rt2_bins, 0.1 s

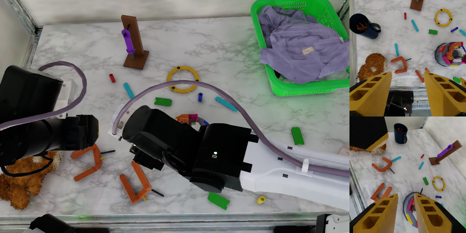R 207 98 201, 51 52 -69, 84 -48 26, 29. L 215 238 222, 48 -2 -88, -3 -100 1, 58. Camera -4 8 696, 45 4 -89, -1 -100 -5

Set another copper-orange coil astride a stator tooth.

0 123 127 119 121 137 106 176 137 140 123 130 123 132 94
